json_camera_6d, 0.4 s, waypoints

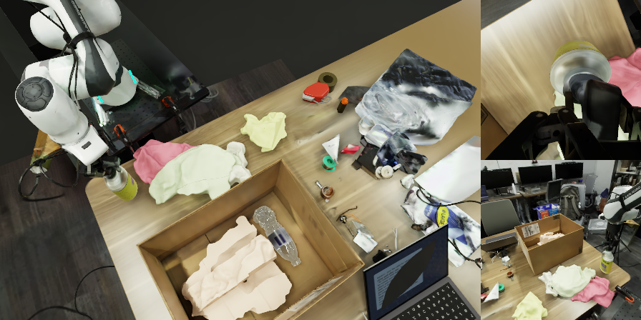R -390 15 893, 0 43 91, -4 -90 42, 39. Camera 1059, 0 -46 -89
{"arm": {"position": [-0.390, 0.015, 0.893], "rotation": [-0.999, 0.039, -0.022, -0.045, -0.904, 0.425], "gripper": 0.039}}

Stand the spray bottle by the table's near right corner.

{"arm": {"position": [-0.394, 0.039, 0.912], "rotation": [-0.996, 0.074, -0.043, -0.086, -0.888, 0.452], "gripper": 0.000}}
